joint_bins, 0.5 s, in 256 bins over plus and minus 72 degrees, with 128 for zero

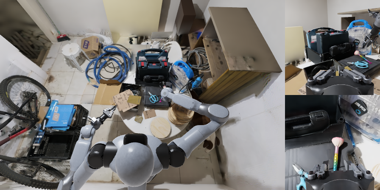R joints -134 -40 88 107 148 -9 56, 555 -249 163, 48 -12 -87, -22 -97 2, 40. L joints 111 -54 -60 -134 -37 12 30, 368 196 247, 77 -60 -22, -62 -79 0, 8. Camera 26 -18 1247, 41 -1 -91, 1 -100 2

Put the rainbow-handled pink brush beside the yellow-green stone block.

122 125 133 119 138 127 132 115 128 128 128 128 128 128 128 23
